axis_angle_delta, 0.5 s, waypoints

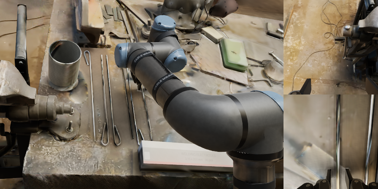R 772 -359 18, 0 0 -100, 2 100 0, 26. L 368 376 381, 48 2 -87, 2 -100 -2, 88. Camera -4 5 881, 62 -30 -73, -19 -96 23

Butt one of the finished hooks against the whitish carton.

right position: 0.0 0.0 -0.3; rotation: -0.42 0.89 0.21 0.1; gripper: 2.6
